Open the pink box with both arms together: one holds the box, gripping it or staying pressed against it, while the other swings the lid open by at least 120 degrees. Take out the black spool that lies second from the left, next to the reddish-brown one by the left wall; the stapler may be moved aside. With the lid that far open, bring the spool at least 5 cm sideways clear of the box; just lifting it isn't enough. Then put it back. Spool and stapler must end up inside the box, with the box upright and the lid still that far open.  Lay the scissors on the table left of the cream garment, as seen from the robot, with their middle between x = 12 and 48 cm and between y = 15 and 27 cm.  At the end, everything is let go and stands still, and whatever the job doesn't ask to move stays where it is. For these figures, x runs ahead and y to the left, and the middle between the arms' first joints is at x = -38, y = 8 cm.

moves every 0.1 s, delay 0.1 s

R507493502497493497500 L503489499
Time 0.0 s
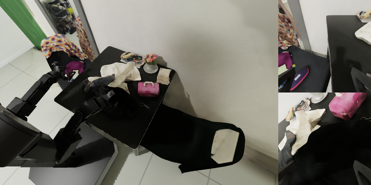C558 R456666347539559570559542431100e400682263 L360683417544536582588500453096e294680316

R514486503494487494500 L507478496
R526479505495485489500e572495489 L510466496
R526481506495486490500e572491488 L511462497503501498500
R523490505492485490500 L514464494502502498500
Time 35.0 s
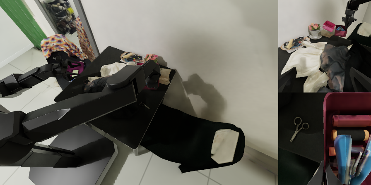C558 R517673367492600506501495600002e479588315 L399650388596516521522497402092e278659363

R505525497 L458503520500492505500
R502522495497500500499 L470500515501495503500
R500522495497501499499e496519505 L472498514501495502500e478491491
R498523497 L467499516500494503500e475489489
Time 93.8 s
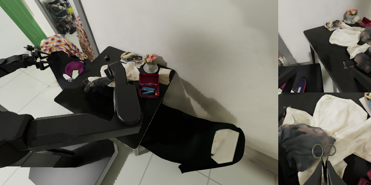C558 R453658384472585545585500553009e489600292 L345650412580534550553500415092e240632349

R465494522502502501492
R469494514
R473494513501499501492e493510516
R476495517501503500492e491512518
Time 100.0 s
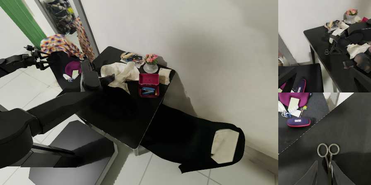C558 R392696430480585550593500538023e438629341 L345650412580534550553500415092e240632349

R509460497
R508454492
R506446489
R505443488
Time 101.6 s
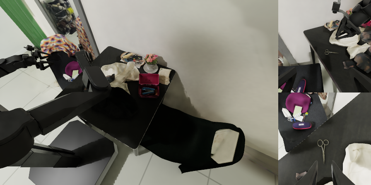C558 R397671426480583551593499537023e450623337 L345650412580534550553500415092e240632349

hold
hold
hold
hold
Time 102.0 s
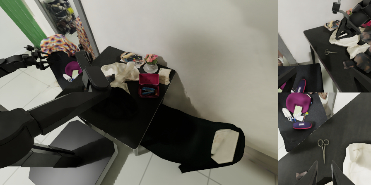C558 R397671426480584551593499537023e450623337 L345650412580534550553500415092e240632349

hold
hold
hold
hold
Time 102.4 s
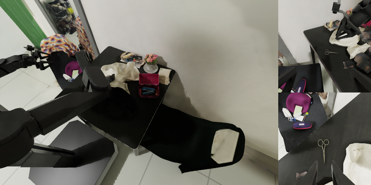C558 R397671426480584551593499537023e450623337 L345650412580534550553500415092e240632349

hold
hold
hold
hold
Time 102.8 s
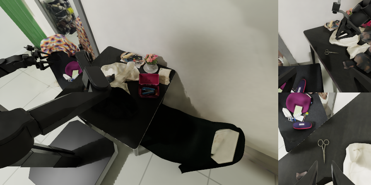C558 R397671426480584551593499537023e450623337 L345650412580534550553500415092e240632349

done
